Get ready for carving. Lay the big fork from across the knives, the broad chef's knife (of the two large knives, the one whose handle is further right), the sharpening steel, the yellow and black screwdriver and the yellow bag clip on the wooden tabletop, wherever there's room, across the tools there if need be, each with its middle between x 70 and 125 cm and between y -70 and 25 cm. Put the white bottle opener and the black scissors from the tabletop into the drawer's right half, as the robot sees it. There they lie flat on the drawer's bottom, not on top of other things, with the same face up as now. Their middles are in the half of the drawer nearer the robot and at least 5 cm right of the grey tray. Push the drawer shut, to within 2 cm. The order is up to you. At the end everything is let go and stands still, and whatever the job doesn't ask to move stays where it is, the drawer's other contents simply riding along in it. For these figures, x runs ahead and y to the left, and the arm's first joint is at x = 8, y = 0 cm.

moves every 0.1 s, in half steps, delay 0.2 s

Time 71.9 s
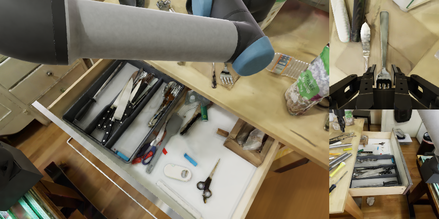C563 R554638373501599514600500493028

hold
R495500495498502500500
R478504481498504500500
R453510460496508499500
R427516442494512499500
R406522430492516499500
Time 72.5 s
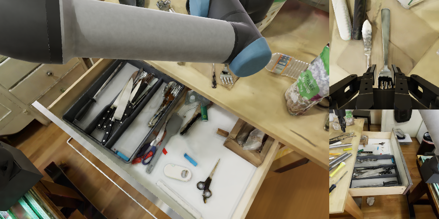C563 R552639371501599513600500491028

R391524424492518497500
R384524425492516497500
R390520432492514497500
R408518446494512499500
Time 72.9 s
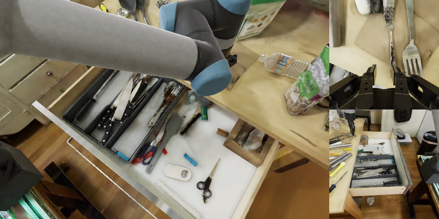C563 R534643358503600508598498481028

R438512464496508499500
R472506484
R493502495
hold
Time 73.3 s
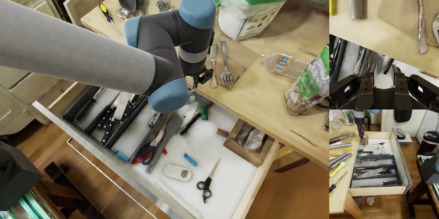C563 R519645349504600504597497475028

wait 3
R492512499
R471538492
R440572482502502500500
R405602472
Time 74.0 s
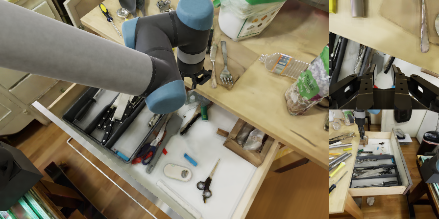C563 R517647348505600504597497475028

R374618464502504502500
R346622458
R324614456499504504500
R310598454
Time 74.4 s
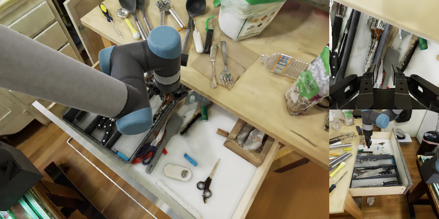C563 R499664343504600505596497473028

R308574454501502504500
R320550457501502504500
R341530466
R374516474
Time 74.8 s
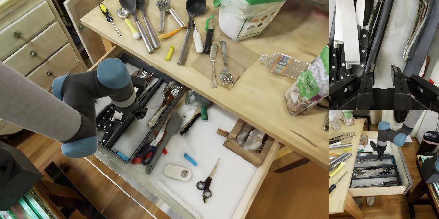C563 R465680334503600505596498472028

R421508484
R465504494
R490504499
R496504499
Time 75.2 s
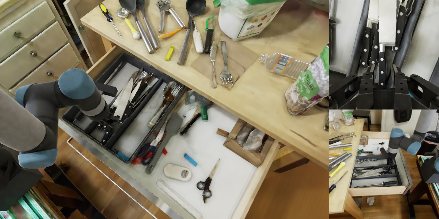C563 R445683330502600505596499471028

R496504499
R498504500
R498504500
hold
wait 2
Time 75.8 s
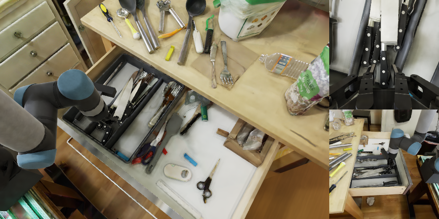C563 R444683330502600505596500471028

hold
R501510506
R504520513500502500500
R506528519
R504518515
R503520508
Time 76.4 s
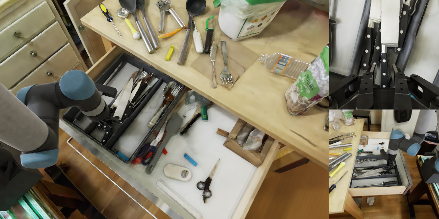C563 R445686331502600505596500470028

R502522502
R502528502
R502524502
R504518502
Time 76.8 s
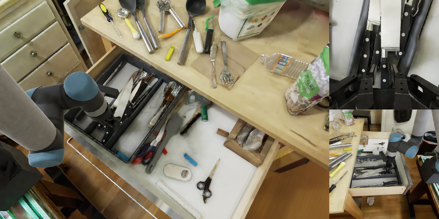C563 R445690332501600505596500470028

R502512502
R502508502
R502504502
R502502500
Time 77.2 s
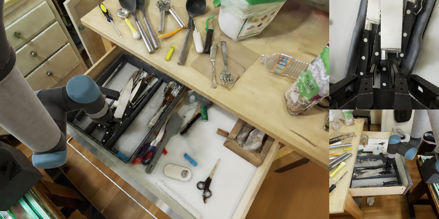C563 R445693332501600505596500470028

hold
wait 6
R502498500
R502498500500500500472
R502498500500500500472
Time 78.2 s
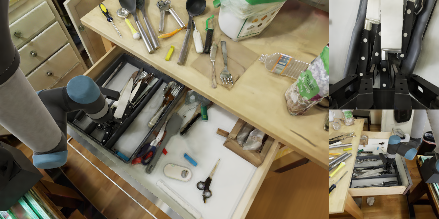C563 R445693333502600505596500470028

R500498500500500500474
R500498500500500500484
R500498500500500500484
R500500500500500500484
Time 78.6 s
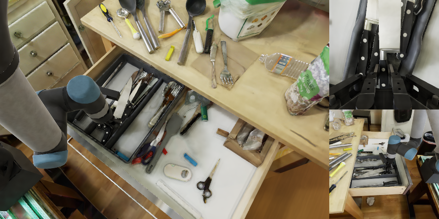C563 R445693333502600505596500470016

hold
hold
hold
hold
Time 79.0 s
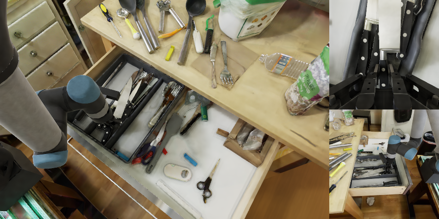C563 R445693333502600505596500470016

R500488500
R500476500
R500466498
R498466498
R498468498
R498480498
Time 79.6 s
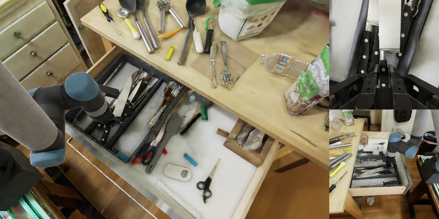C563 R445689333502600505596500470016

R498492498
hold
hold
hold
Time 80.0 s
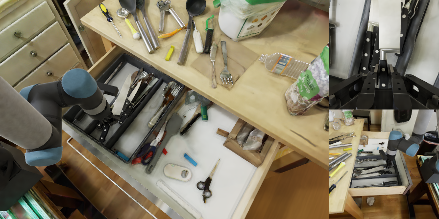C563 R445686332502600505596500471016

R504492502500498500490
R513466510502492498490
R524432517502482496490
R527400524505474495490
R525378527503470492490
R515370528505470491490
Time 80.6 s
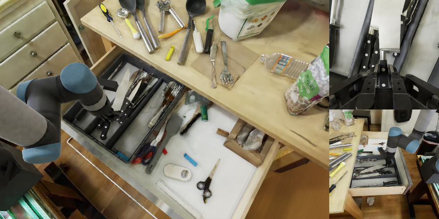C563 R447678334502600506597499477016

R503374525503472490490
R496396520503476492490
R494430513502484496490
R499470506502492498490
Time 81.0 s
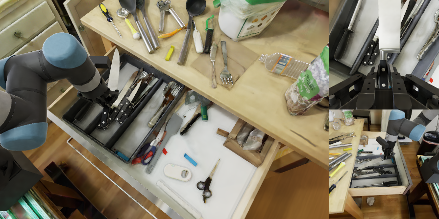C563 R449656338506599509600495495016

R501492504
hold
hold
hold
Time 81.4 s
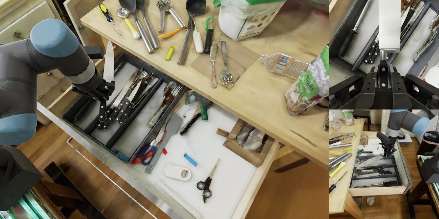C563 R448650339507599510600493500016

hold
R508498503
R526496505
R554490507498502502490
R583486511
R611480514
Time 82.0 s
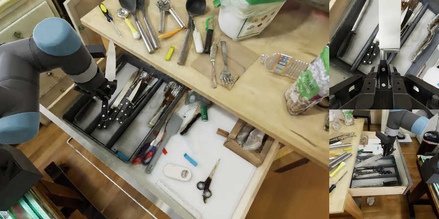C563 R451649340507599510600493500016

R631480515496502501490
R650478513496502503490
R662480512494502503490
R672480510496502503490
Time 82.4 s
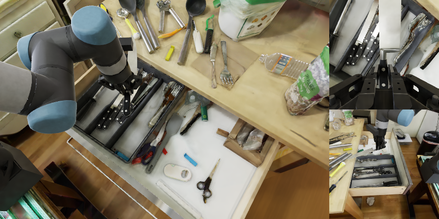C563 R472645343506599508600494499016

R676482508496502503490
R679486502496504503490
R675490500494502503490
R668494495494502503490
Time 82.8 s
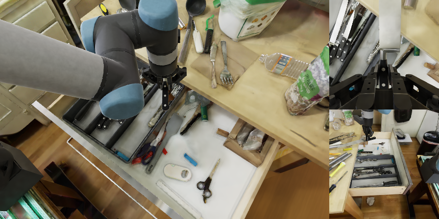C563 R504641345504600505600496498016

R658498492493502505490
R647502488495504505490
R633506487496504503490
R615508484496502503490
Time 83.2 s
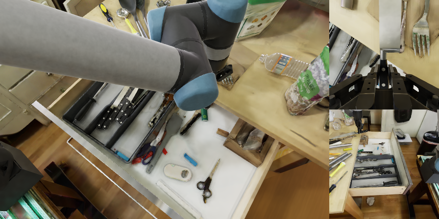C563 R535639344502600502600498497016

R599512484
R581512484496500503490
R564512486
R546510488
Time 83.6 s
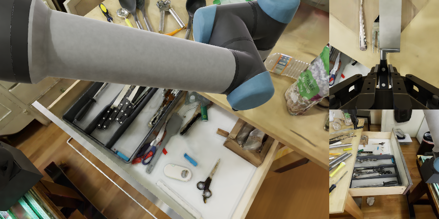C563 R556639342500600499600499496016

R527508491
R511506493
R502506496
R501506496
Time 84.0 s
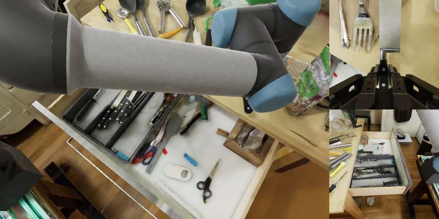C563 R564640341500600498600500496016

R501506496
R501502496
hold
hold
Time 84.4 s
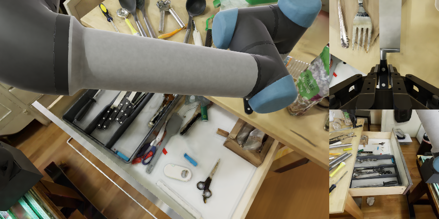C563 R564640341500600498600500496016

hold
R500512500500502502490
R500524500
R500534500
R500532500
R500530500
R500518500
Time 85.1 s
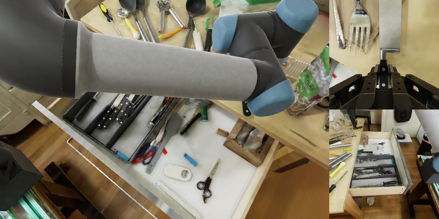C563 R564645340499600498600501495016

R498512500
R498508500
R498506500500502500514
R500504500500502500510
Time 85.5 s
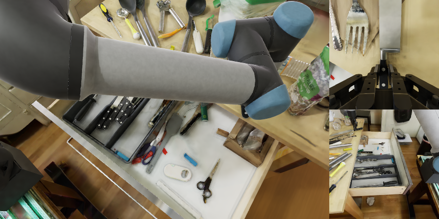C563 R564647340499600498600501495016

R500502500500502500510
hold
hold
hold
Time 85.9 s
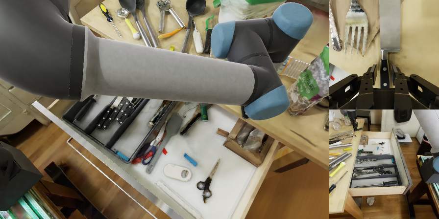C563 R564648340499600498600501494026

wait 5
R498488500
R500476500
R500466500
R502462500
R502466500
R502464500500500498493
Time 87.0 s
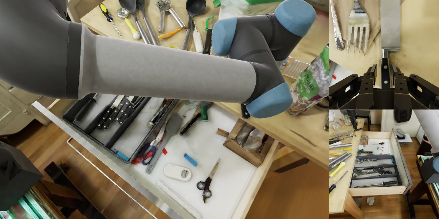C563 R564645340498600498600502494026

R504460501500500498493
R504462501500500498494
R504474501
R502484500
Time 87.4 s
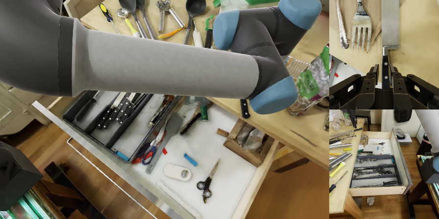C563 R564641340498600498600502494019

R502486500
R502486500
R502490500
R502494500
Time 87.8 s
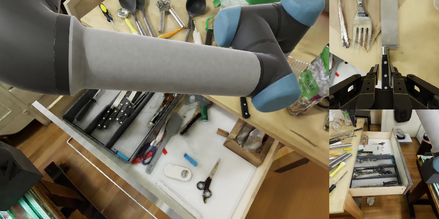C563 R564639340499600498600501494019

hold
hold
hold
hold
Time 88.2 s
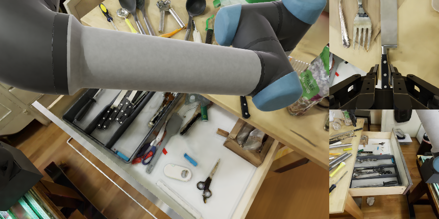C563 R564638340499600498600501494019

R494500501
R479502507500504500500
R456506513500510498500
R431512521502516498500
R406516524502520498500
R384520528502522500500
R366522525502526500500
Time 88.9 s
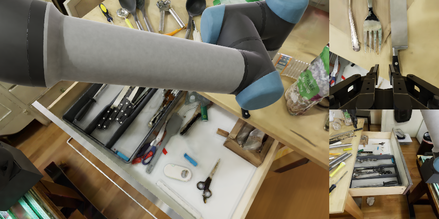C563 R555639342500600499599500487019

R350526523504528501500
R338528520504528499500
R331528515504526501500
R329528511504526501500
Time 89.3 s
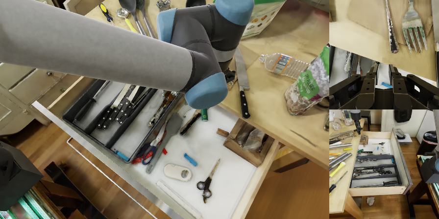C563 R527644347500600500595500468019

R338526506504526501500
R353524502502522500500
R373520498502518500500
R402516498502514500500
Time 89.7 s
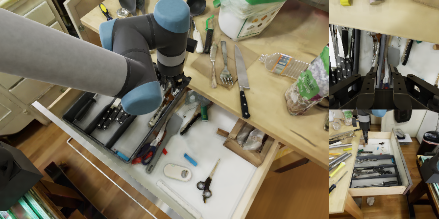C563 R500648347500600502589501454019

R437512500502508500500
R471508502
R492504503
R496502501
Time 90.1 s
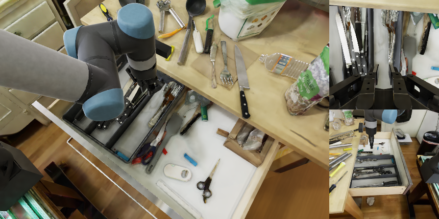C563 R484651346500600503585501447019

R496504501
R496504503
R496504503
R496504501
R498504500
hold
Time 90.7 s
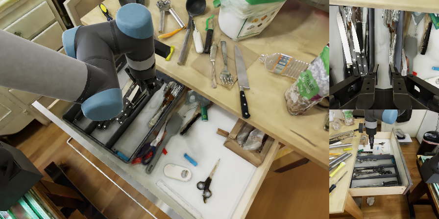C563 R484651347500600503585501447019

hold
R470530512503498506500
R394596541513496522500
R294662567523492541500
R339622548516494532500
R309610540516494536500
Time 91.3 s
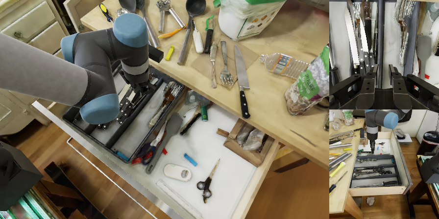C563 R472661351492599508585511449019

R298592533516498536500
R291586530517498538500
R402534512508500517500
R478508501
